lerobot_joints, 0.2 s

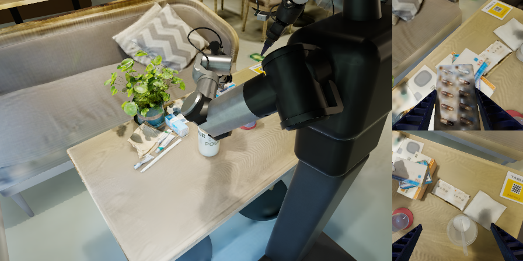R joints -47 -63 20 -99 -68 87 -77, 470 -293 255, 38 14 -91, 35 -94 0, 102. L joints -50 25 -39 -83 42 52 90, 515 -53 162, 49 -56 -67, -76 -66 -1, 59. Camera -254 653 839, 58 -44 -68, -61 -79 -1
{"right_j1.pos": -46.8, "right_j2.pos": -63.0, "right_j3.pos": 20.3, "right_j4.pos": -99.2, "right_j5.pos": -67.8, "right_j6.pos": 87.3, "right_j7.pos": -76.8, "right_grip.pos": 99, "left_j1.pos": -49.5, "left_j2.pos": 24.6, "left_j3.pos": -38.9, "left_j4.pos": -83.2, "left_j5.pos": 42.4, "left_j6.pos": 51.5, "left_j7.pos": 89.8, "left_grip.pos": 58}

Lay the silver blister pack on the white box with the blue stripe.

{"right_j1.pos": -46.8, "right_j2.pos": -63.1, "right_j3.pos": 20.4, "right_j4.pos": -99.2, "right_j5.pos": -67.8, "right_j6.pos": 87.2, "right_j7.pos": -76.8, "right_grip.pos": 100, "left_j1.pos": -54.1, "left_j2.pos": 19.1, "left_j3.pos": -40.2, "left_j4.pos": -73.1, "left_j5.pos": 43.7, "left_j6.pos": 48.3, "left_j7.pos": 93.3, "left_grip.pos": 55}
